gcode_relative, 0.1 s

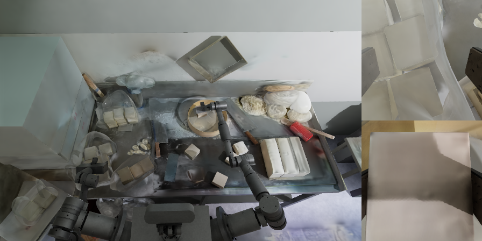R 796 -213 89, 49 12 -86, 23 -97 0, 72. L 365 454 148, 54 2 -84, 2 -100 -1, 78. Camera -99 -24 1400, 52 -2 -85, -2 -100 1

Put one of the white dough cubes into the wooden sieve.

T1 G91 G1 X0.4 Y0.3 Z0.5 A0.2 B-0.2 C0.1 S70.0
